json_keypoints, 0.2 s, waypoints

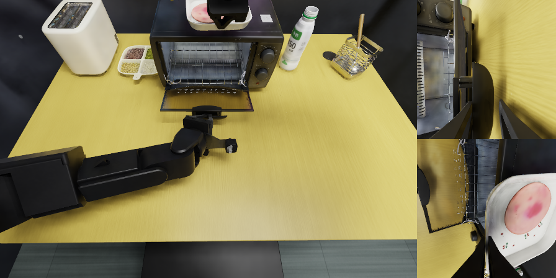R 632 -5 250, 41 3 -91, 91 7 41, 4. L 529 22 36, 86 -35 -37, -39 0 -92, 31. Base. Camera 217 25 470, 50 -1 -87, 0 -100 1
{"right": {"points": [582.5, -8.8, 359.0, 621.4, -5.8, 244.9, 642.8, -4.3, 254.7]}, "left": {"points": [425.6, 63.9, 79.9, 519.2, 22.5, 12.3, 539.2, 22.5, 59.2]}, "base": [0.0, 0.0, 0.000]}

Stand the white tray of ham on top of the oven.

{"right": {"points": [603.3, -6.4, 359.8, 643.4, -3.5, 246.3, 661.6, -2.4, 254.6]}, "left": {"points": [425.8, 63.9, 80.1, 519.6, 22.5, 12.9, 539.2, 22.5, 59.1]}}
